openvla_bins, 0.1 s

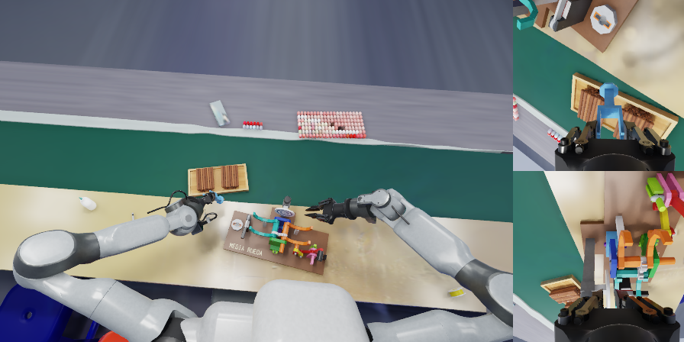R 192 158 1090, -68 16 71, -24 87 -44, 19. L -189 101 1170, 19 -17 97, -87 44 25, 37. Camera 1256, 1 -45 -90

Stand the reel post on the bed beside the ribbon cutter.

128 128 128 128 128 128 56 148 143 125 127 121 163 0
